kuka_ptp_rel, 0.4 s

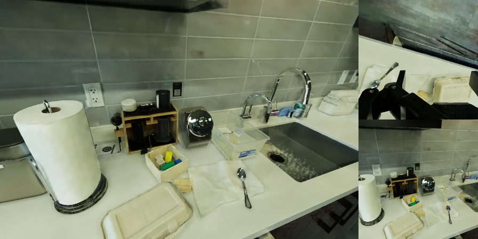R joints 5 -53 -2 -154 13 105 -3, 291 74 371, 4 26 -97, -7 96 26, 87. Camera 320 457 496, 71 -53 -46, -58 -81 2

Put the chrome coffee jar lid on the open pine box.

PTP_REL {A1 0.23, A2 10.58, A3 -0.10, A4 3.37, A5 -0.08, A6 9.18, A7 -1.04}
GRIP(88.2)
